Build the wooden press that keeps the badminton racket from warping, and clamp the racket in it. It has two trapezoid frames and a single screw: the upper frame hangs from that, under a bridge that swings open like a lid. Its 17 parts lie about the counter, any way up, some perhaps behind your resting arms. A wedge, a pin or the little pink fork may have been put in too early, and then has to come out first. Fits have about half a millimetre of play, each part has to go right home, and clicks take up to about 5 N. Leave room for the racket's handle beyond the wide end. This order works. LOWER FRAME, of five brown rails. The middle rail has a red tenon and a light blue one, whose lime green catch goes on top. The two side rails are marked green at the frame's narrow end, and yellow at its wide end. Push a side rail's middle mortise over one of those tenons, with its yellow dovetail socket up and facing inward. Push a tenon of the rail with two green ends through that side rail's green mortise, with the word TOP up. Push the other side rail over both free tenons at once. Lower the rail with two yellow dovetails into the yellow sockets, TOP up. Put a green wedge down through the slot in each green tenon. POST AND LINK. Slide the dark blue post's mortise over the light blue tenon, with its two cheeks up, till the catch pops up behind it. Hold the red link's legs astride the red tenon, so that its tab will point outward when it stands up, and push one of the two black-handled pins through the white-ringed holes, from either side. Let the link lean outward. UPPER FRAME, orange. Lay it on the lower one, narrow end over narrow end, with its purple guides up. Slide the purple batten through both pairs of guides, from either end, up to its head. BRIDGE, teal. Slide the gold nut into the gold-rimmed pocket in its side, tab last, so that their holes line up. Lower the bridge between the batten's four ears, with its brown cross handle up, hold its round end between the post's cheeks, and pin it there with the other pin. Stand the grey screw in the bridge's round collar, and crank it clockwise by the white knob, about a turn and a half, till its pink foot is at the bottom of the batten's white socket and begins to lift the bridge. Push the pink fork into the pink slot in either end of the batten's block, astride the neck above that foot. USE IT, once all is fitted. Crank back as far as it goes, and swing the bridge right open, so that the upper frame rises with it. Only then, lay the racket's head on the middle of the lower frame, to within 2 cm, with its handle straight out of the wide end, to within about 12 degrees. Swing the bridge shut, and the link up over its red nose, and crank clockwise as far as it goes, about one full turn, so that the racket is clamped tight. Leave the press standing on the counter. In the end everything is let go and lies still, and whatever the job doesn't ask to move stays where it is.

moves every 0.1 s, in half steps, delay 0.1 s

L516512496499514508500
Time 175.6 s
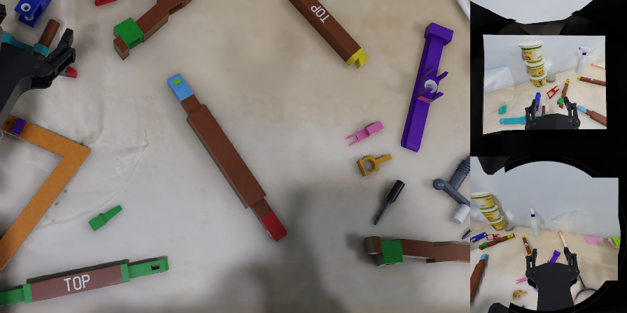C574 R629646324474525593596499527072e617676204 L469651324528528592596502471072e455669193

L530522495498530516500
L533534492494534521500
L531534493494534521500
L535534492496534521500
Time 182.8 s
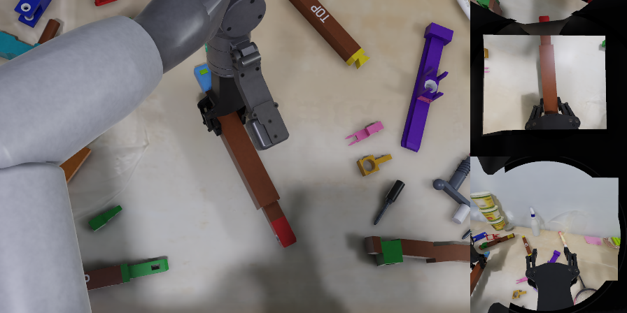C574 R629646324474525593596499527072e617676204 L535701311515594468410500457034e477604276

L515500512502508500490
L507506507
L505510506e516498502
L504512504e516498502
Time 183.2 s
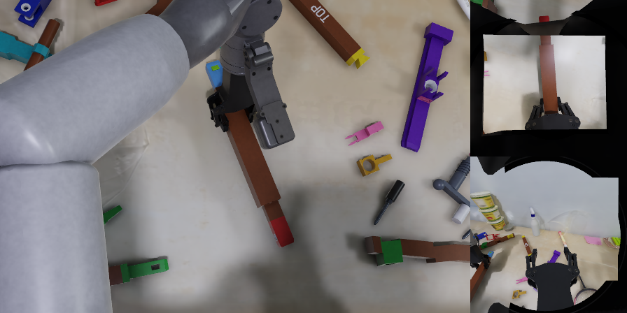C574 R629646324474525593596499527072e617676204 L537703312513594468408500462034e483605277

L501510506502502502490
L503508508
L505510506
L503508506500502498490
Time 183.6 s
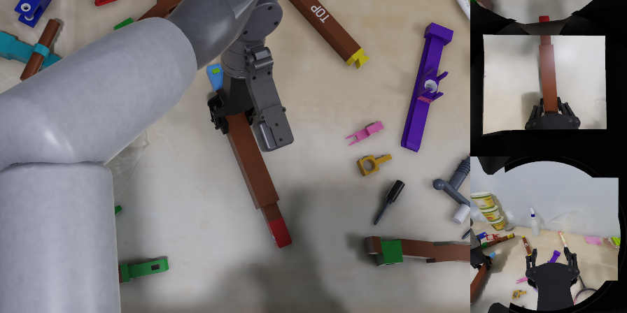C574 R629646324474525593596499527072e617676204 L538706312512594469407499462034e486605277

L502502504
L502498504
L502496504
L502496504
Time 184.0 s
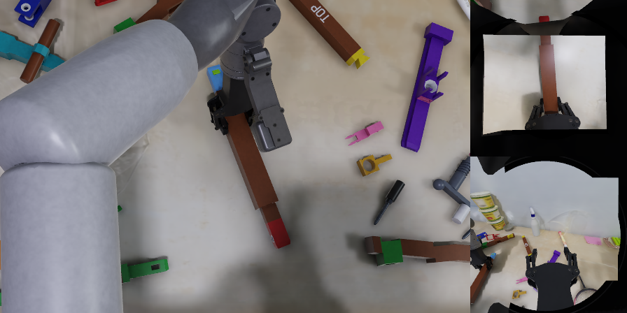C574 R629646324474525593596499527072e617676204 L538707312512594468407500463034e486606277

L501496506
L501496506
L502496502
L502498500
hold
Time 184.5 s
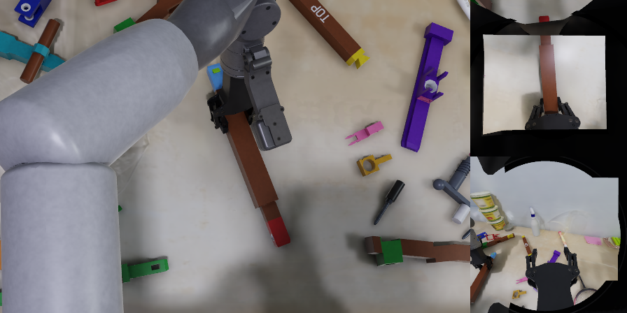C574 R629646324474525593596499527072e617676204 L538707313512594468407500463034e486607277

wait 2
L500504502
L500508502
L500512502
L500510500
L500508500
L498504500
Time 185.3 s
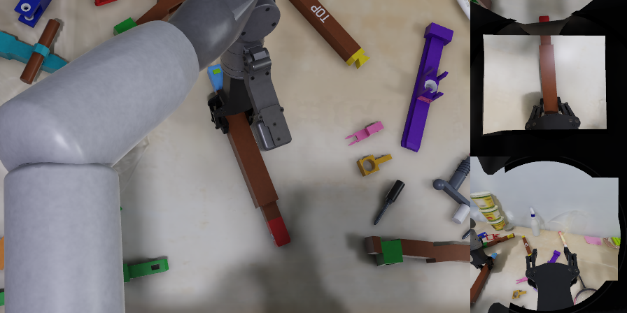C574 R629646324474525593596499527072e617676204 L538708313513594468407500463034e487607277

hold
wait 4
R485510494493488491500
R472520487486476483500
R468528485482472478495
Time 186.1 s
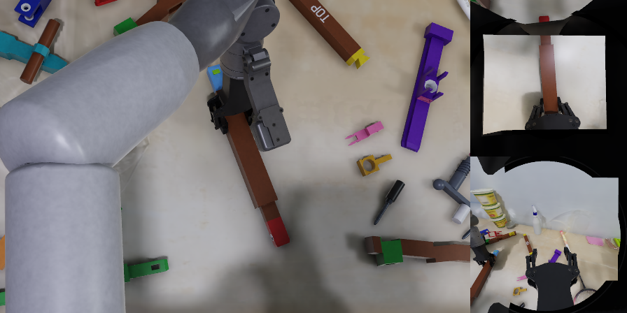C574 R627647323469529591594497533072e621675204 L538709313512594468407500463034e487608277

R468530485482472478495
R468528483482472478494
R468528483482472480500e592452498
R468526485484470480495e595444502
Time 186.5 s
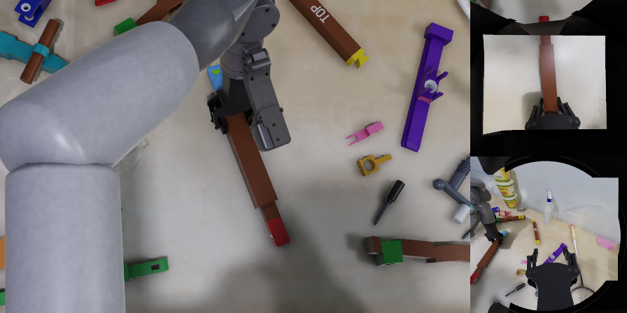C574 R620652320457545579584489552067e637669204 L538709313512594468407500463034e487608277

R472532485481472476500
R468530483482472478495
R466526486482470478500
R468526485484470478495e574422530
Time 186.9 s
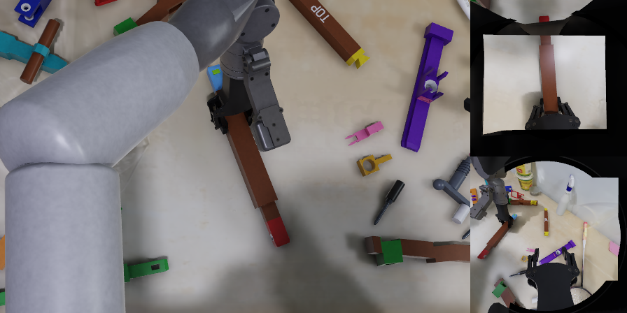C574 R613658316450561562570485570062e653658207 L538709313512594468407500463034e487608277

R470522485484472478500e570414533
R476528484483472476495
R472526485484472480500
R474524485484472480495
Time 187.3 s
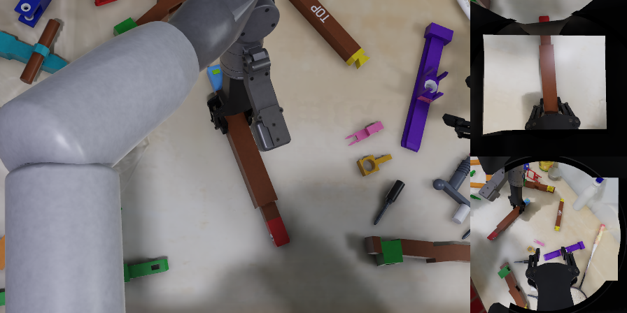C574 R606663313449575543551486585056e664643215 L538709313512594468407500463034e487608277

R476522482484472480500e523434550
R480522482486474481495e521436544
R488524481488476481500
R489526475486476483495
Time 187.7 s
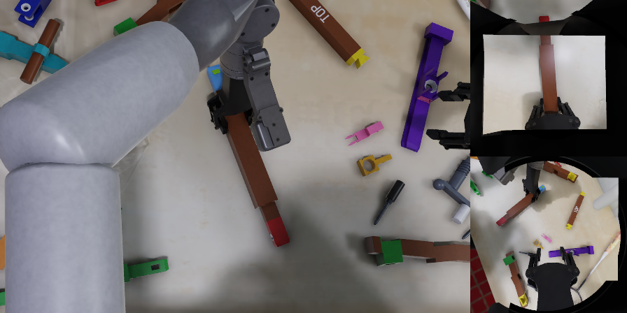C574 R601669308454585525532490594051e668633224 L538709313512594468407500463034e487608277

R489524473488478485500
R501526470491480487500
R506528465489480489500
R522532457491484493500
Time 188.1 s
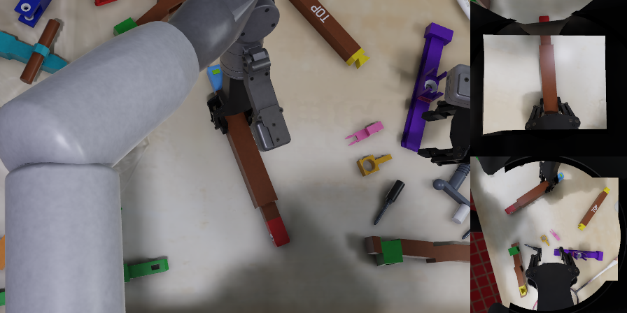C574 R600674302459591510516496599048e669627228 L538709313512594468407500463034e487608277

R531534450493488495500
R542534445496494498500
R544532445498498502500e527448437
R551532448498500504500e527438435
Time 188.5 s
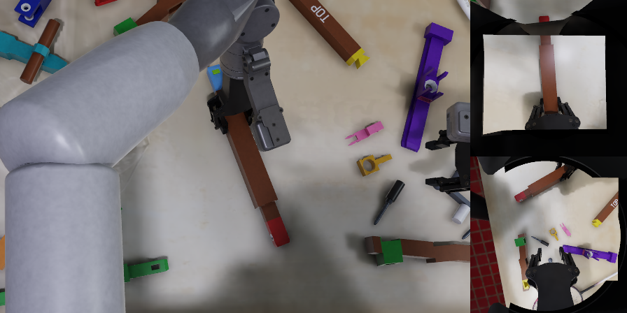C574 R606680293460591504508499600048e672621222 L538709313512594468407500463034e487608277

R537522466
R535520466498500502500
R537524456
R553532446498500502500
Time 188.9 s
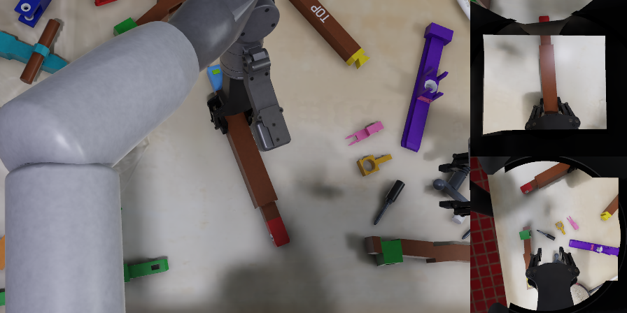C574 R613685285457590504508499600048e676611212 L538709313512594468407500463034e487608277

R534522462
R536522462498502502500
R539526456501500506500
R551532446
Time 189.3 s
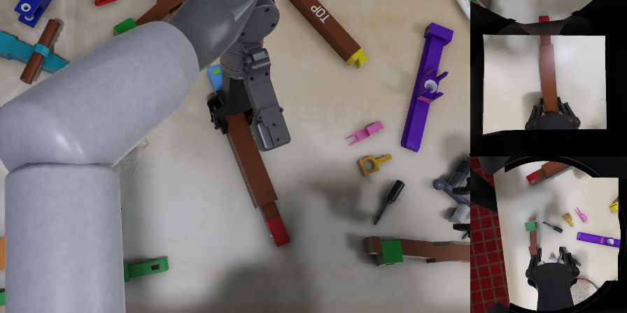C574 R620689277454589504507499600048e676603205 L538709313512594468407500463034e487608277

R536522462498502502500
R529518469
R527516471498500502500
R527516473498500502500
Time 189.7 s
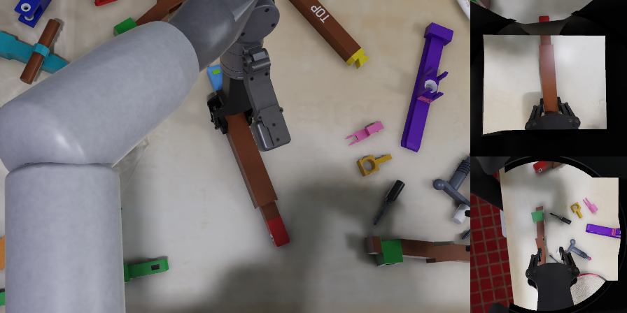C574 R627693270452588504507499600048e676596200 L538709313512594468407500463034e487608277

R522512480
R516510482500502502500
R513508487
R513508489
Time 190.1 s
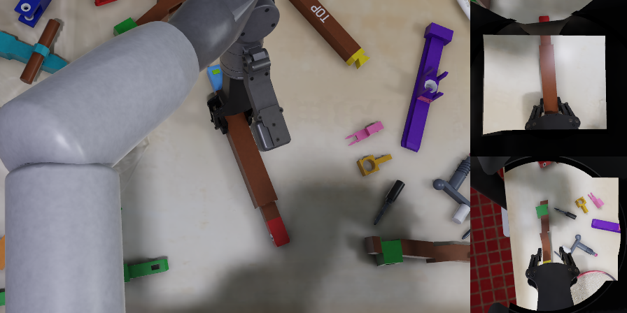C574 R631695266451587504507499600048e675593198 L538709313512594468407500463034e487608277

R511506489
R511506489
R511506491498500502500
R509506491
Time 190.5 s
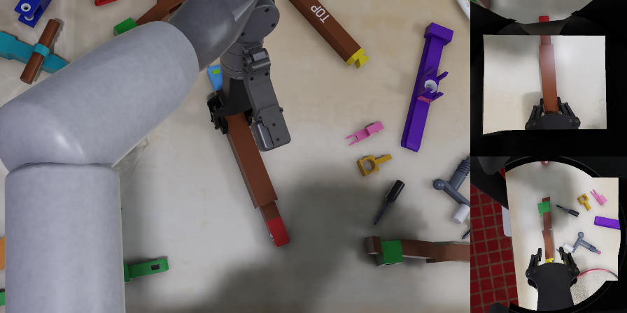C574 R633696264451587504507500600048e675591198 L538709313512594468407500463034e487608277

R505504493
R502502498
hold
hold
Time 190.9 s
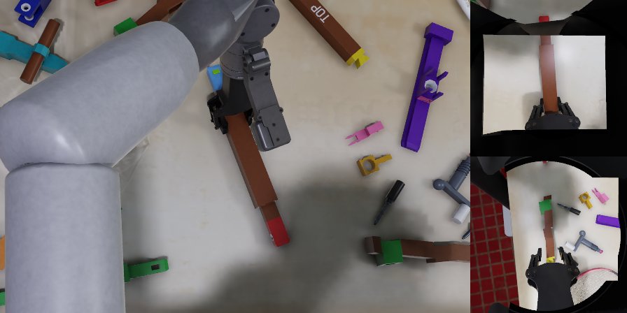C574 R634697263450587503507500600048e675592198 L538709313512594468407500463034e487608277

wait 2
R496520500
R492534499
R490538497
R494522499
R496518498
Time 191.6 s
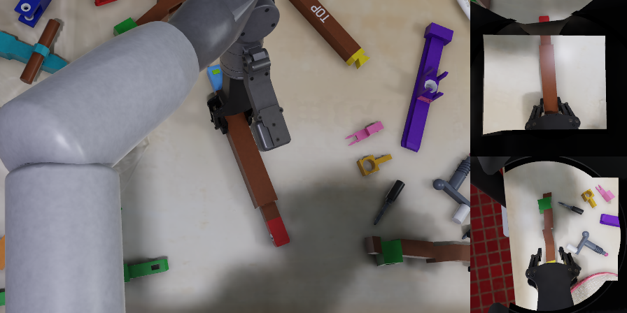C574 R632702263450586504507500600048e676595200 L538709313512594468407500463034e487608277

R498518500
R496520498
R498516498
R498514498
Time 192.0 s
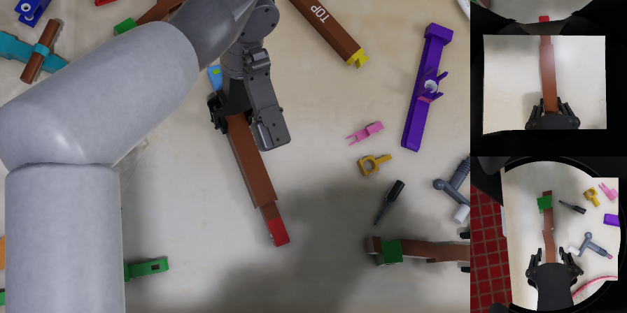C574 R631705263450586504507500600048e676597201 L538709313512594468407500463034e487608277

R498514500
R496514500
R498514500
R500508498500498500466
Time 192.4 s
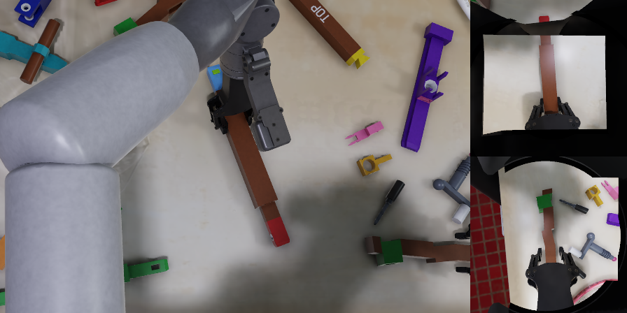C574 R631708263450586504507500600048e676598202 L538709313512594468407500463034e487608277

R500504498500498500466
R500500500500500500477
R500500500500500500489
R500500498500500500489
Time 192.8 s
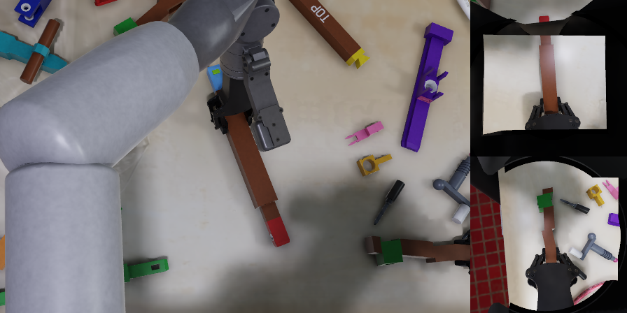C574 R631709263450586503507500600026e676598202 L538709313512594468407500463034e487608277

R500500498500500500489
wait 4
R492464501
R484428500500500502490
R458440506503500508490
R438476505503500512490
R432492501501500512490
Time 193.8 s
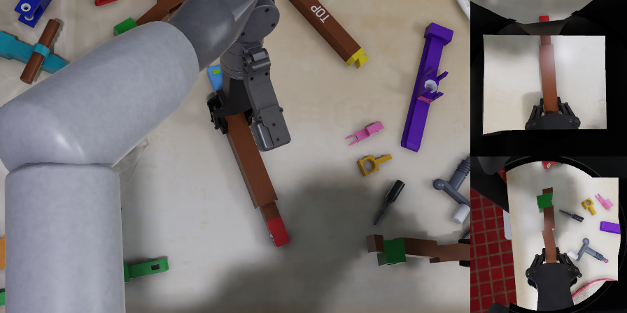C574 R625700263447585504507500600026e676594199 L538709313512594468407500463034e487608277

R432496499499498510490
R428498502499496510490
R422496502501496512490
R422496502501494510490
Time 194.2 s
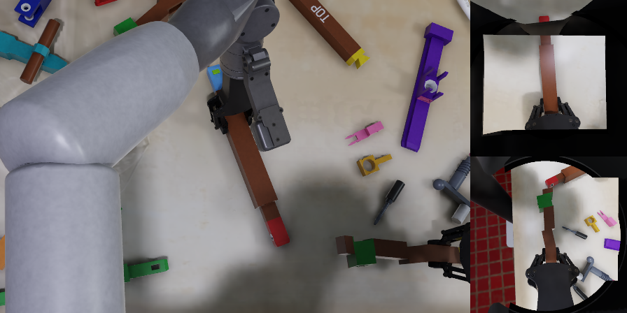C574 R611699262441581502506502600026e676599202 L538709313512594468407500463034e487608277

R424498500501492506490
R424498502500490504490
R422496504502488502490
R422496502502486500490
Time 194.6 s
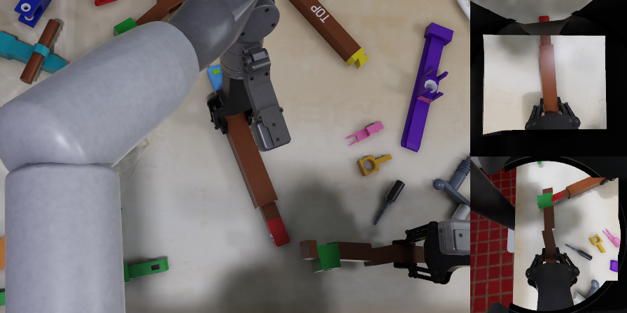C574 R597700262439579499501502600026e676607206 L538709313512594468407500463034e487608277

R422494500502486500490
R422494502502486496490
R422496502503484492490
R420494503505484491490
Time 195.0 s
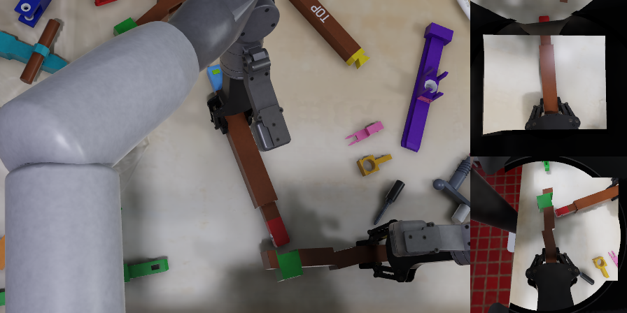C574 R583701262442581493492502600026e674618214 L538709313512594468407500463034e487608277

R426498502505486493490e469574548
R438502501503488494490e466568542
R448504500501490494490
R460502502502492496490
